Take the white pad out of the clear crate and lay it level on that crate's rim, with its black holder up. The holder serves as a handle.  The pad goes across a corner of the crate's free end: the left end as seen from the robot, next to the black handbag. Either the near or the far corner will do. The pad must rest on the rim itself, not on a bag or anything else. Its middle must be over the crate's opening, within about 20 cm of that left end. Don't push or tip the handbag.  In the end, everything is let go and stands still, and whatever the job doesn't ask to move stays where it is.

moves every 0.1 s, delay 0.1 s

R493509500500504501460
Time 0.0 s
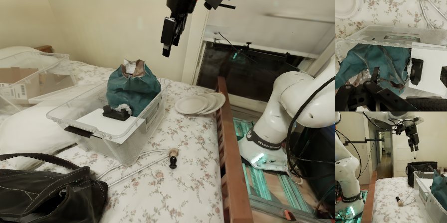C540 R504533366489597522465517408088e630470331

R486517499500508503460
R476528499500512505460
R470535500500515506471
R470536502500516506481
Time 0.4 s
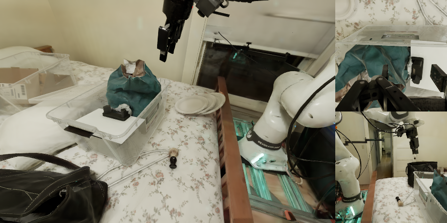C540 R501538365488597522458515410060e628470332

R469536504501517506491
R468536505501517506500
R470533504501516506500
R469533504501516506500
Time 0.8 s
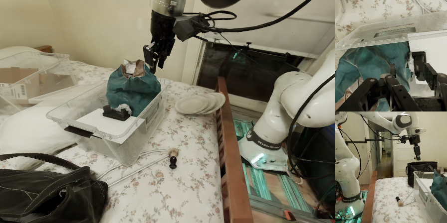C540 R492549365486596523444511418045e619469333

R468534504501517507500
R470532504501516507500
R469534504501517507500
R468534504501517507500
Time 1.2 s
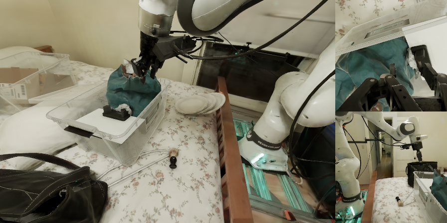C540 R483561364484596525429507429045e609469336

R468532503501516506500
R466532503501516506500
R463532503500517507500
R463531503500516507500
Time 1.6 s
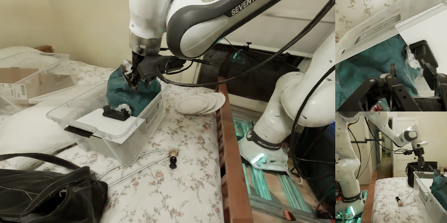C540 R477571364484595528420504440045e601470339

R462533503500517507500
R462533503500517507500
R463531502500516507500
R470521500500511505500
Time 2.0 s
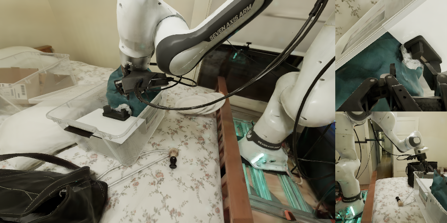C540 R468581365483594531411499454045e590473344

R473517499500507504500
R475514500500505503500
R477512501500504503500
R479511501501503503500
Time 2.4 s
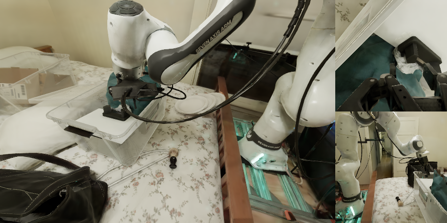C540 R462588364483593531408496462045e582477347

R482510502501502502500
R484508502
R485507502
R485506503501502502500
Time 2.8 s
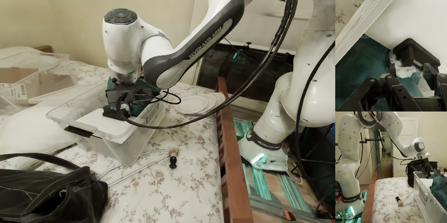C540 R460591364483593531407496463045e578479348

R485506503501502502500
R486505502501502502500
R488503502501501502500
R490501502
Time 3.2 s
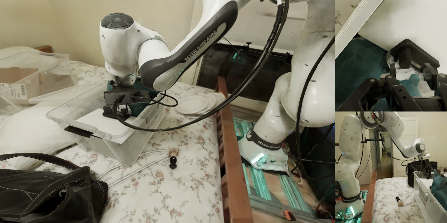C540 R457593364483594531407495464045e576480349

R492499503
R493498503502501502500
R493498503502501502500
R494499502
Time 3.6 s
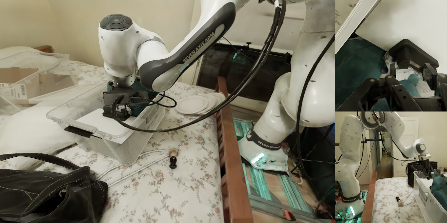C540 R457593364483593532407495464045e575481349

R496500501
R498500501
hold
hold
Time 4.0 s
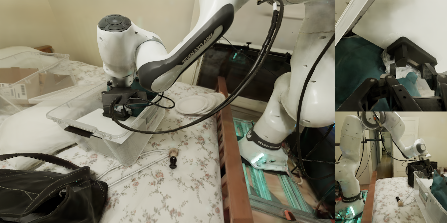C540 R455593365482593533407494465045e574481349

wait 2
R500509508
R499518516
R497529519
R496534518
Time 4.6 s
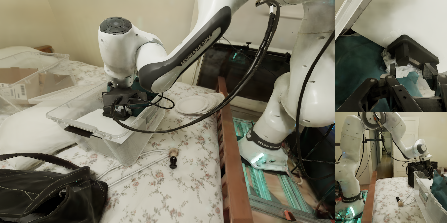C540 R455595367482592533407494464045e573482350

R495533514
R495522508
R494517506
R494513505
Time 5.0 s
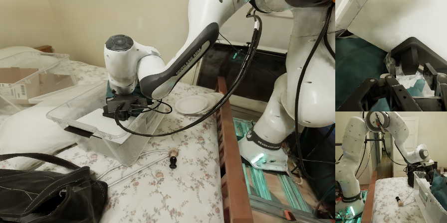C540 R454605372482593533407495464045e569485352

R495512505
R496511505
R497510504
R497509504
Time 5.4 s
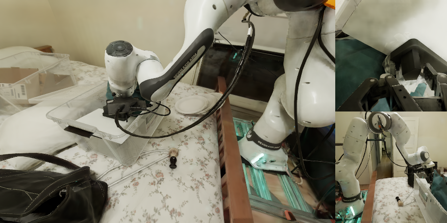C540 R453609373482593533407495464045e566487353

R497509504
R497509504
R497507503
R497504501
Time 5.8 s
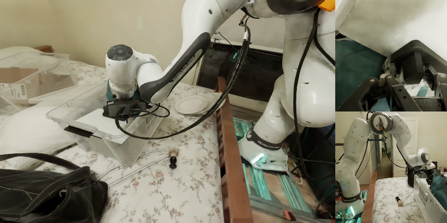C540 R453612374482593533407495464045e565489354

R498501500
hold
hold
hold
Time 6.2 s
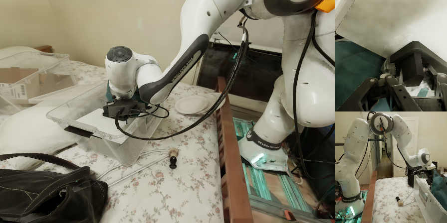C540 R452612374482593533407495464045e564489354

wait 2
R500500500499500501460
R500500500499500501460
R501500500500500500460
R502500500500500500468
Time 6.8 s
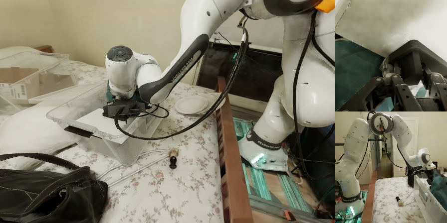C540 R452612374481593533407494464030e564489354

R502500500500500500474
R502500500500500500474
R502500500500500500474
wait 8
R501492500
R501485501
R499469501
R498453502
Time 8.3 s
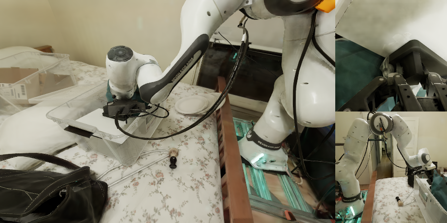C540 R452612374481593533407493465027e565489354

R496433503
R495418504
R498414498501495499490
R502417492502491499490
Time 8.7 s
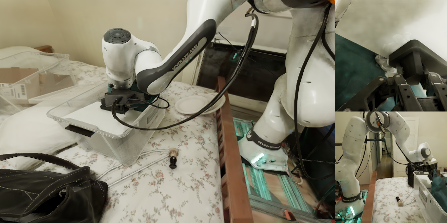C540 R451598376481592533407493465027e570485352

R511437481503485499490
R520456472504480499490
R526475469505478498490
R526485471504479499490
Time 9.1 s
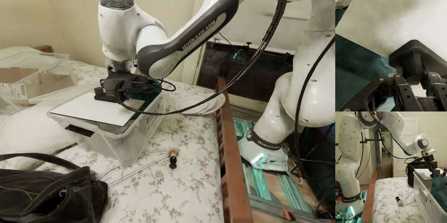C540 R454582369476591534414496450027e580478348

R522488476504481500490
R513486487503487501490
R509485491503489501490
R505484492503489502490
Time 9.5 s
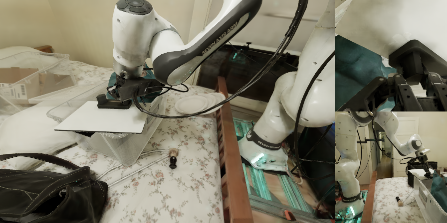C540 R460583363473591533421499439027e586475345

R503484492503489502490
R502485492503490502490
R502484492503491502490
R501484493503492502490
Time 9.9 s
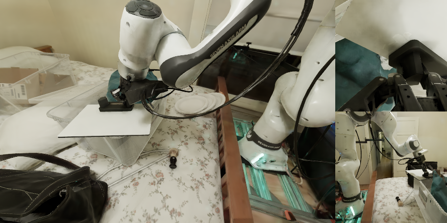C540 R463584360471590532426500433027e588474344

R501484493503492502490
R500484494503492502490
R498485496502494502490
R497485498502495502490
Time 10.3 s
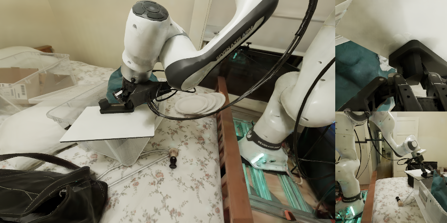C540 R465583359469589532429501429027e590473343

R495485499502496502490
R494485499502496502490
R494485500501497502490
R494485500501497502490
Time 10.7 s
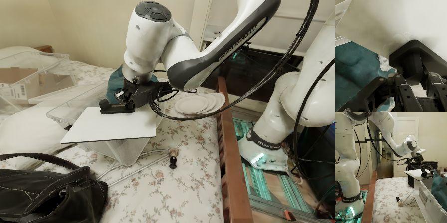C540 R465583358468589532431501428027e591473343

R494486500
R495489500
R496493500
R497497500
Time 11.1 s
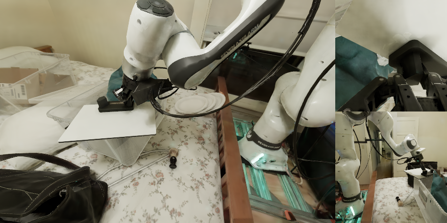C540 R464580358466588533432501426027e593472342

R498500500
R498501500
R498502499
R498502499
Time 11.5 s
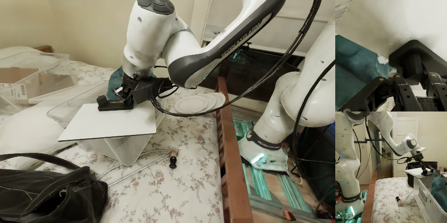C540 R464579358466588533432501427027e593472342

R498501498
R498504498
R498508499
R499511499
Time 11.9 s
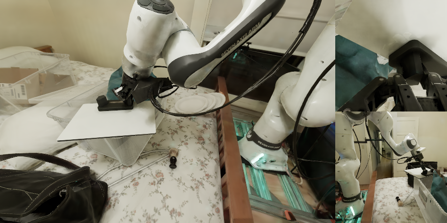C540 R464579358466588532432501427027e593472342

R499512499
R499513500
R499513500
R500512501
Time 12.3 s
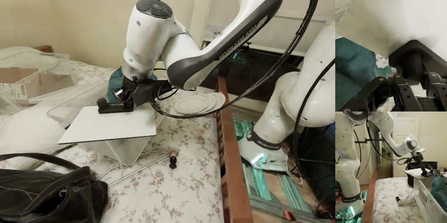C540 R464582357467589531432500426027e591473343

R500512502
R500512502
R501512502
R503514503
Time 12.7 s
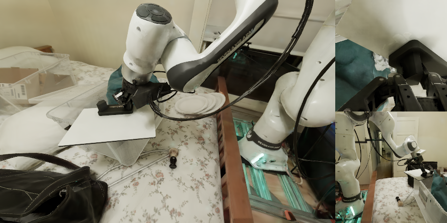C540 R464584357466589531433500426027e590473343

R504515503
R504517503
R504517503
R505517503
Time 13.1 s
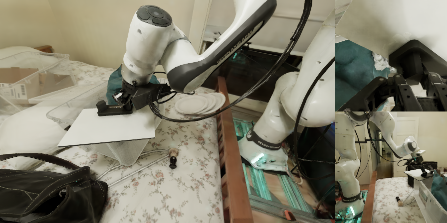C540 R463584357465588531433500426027e590473343

R500500500500500500490
hold
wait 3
R501501500500500500540
R501501500500500500540
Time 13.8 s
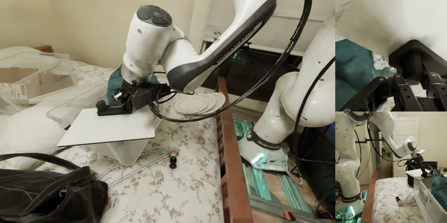C540 R463584357465588531433499426027e590473344

R501501500500500500540
R503503501500500499534
R505506500500500498525
R505506500500500498515
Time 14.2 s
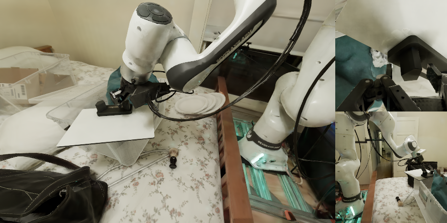C540 R462583357464588531433499426059e590473343

R505506499500500498506
R505506499
R504504499
R502503500
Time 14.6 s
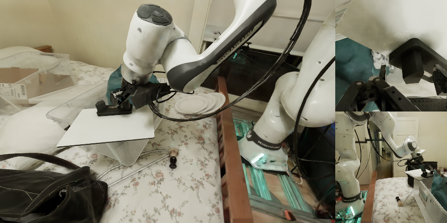C540 R463584357464588531433499426070e590473343

hold
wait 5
R502493497
R505485495
R511469490
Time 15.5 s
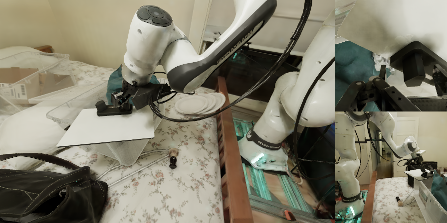C540 R463584357466589530433499426070e591473343

R517454486
R522445484
R526442483
R525452487
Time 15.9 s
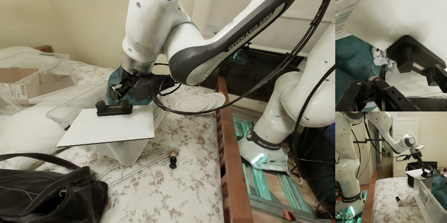C540 R466573352466589529433499426070e597471340

R522464491
R517480496
R511491500
R507498501
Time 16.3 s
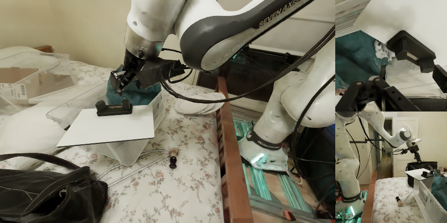C540 R471562349465589530433499426070e606469336

R505500502
R504499502
R504498502
R503498502
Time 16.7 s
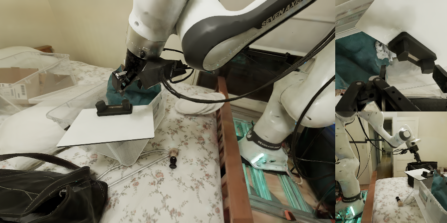C540 R471563349466589530433500426070e607469335

R503498502
R502498501
R501499501
hold
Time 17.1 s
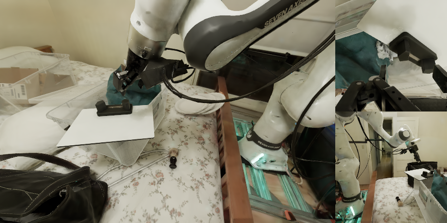C540 R472562349465589531433500426070e608469335

hold
hold
hold
hold
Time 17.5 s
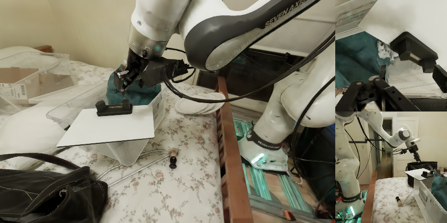C540 R472562349465588531433500426070e608469335

hold
hold
hold
hold
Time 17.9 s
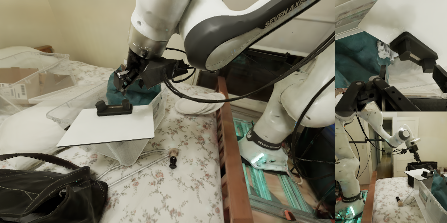C540 R472562349465588531433500426070e608469335

hold
hold
hold
hold
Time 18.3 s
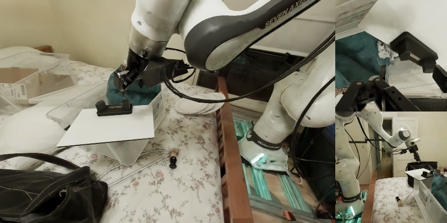C540 R472562349465588531433500426070e608469335

hold
hold
hold
hold
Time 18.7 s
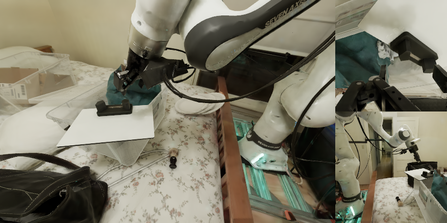C540 R472562349465588531433500426070e608469335

done
